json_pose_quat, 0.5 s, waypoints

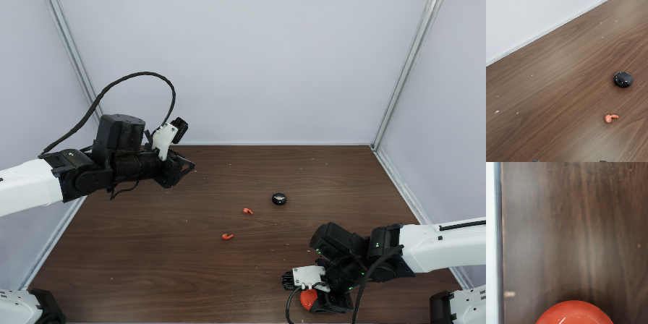R 92 -161 22, 0 40 -92, 100 -1 0, 50. L 312 147 257, 68 -55 -48, -65 -76 -6, 37. Camera -169 2 654, 77 0 -63, 0 -100 0
{"right": {"position": [0.092, -0.161, 0.022], "rotation": [0.145, -0.696, -0.689, -0.143], "gripper": 0.050}, "left": {"position": [0.312, 0.147, 0.257], "rotation": [0.150, 0.802, -0.314, 0.485], "gripper": 0.037}}

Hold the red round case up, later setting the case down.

{"right": {"position": [0.186, -0.103, 0.098], "rotation": [0.197, -0.747, -0.625, -0.109], "gripper": 0.045}, "left": {"position": [0.284, 0.089, 0.194], "rotation": [0.107, 0.541, -0.559, 0.620], "gripper": 0.038}}
